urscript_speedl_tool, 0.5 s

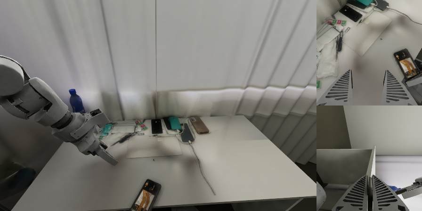R -113 586 186, -93 14 33, -13 -99 4, 11. L -204 452 349, 28 93 24, 66 0 -75, 91. Base. Camera 588, 0 52 85, 100 0 0

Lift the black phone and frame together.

speedl(in_tool([-0.025, 0.095, -0.022, 0.00, -0.01, -0.01]), a=5) # right
rq_move(255) # right
speedl(in_tool([0.000, 0.000, 0.000, 0.00, 0.00, 0.00]), a=5) # left
rq_move(59) # left
set_base([0.000, 0.000, 0.000])
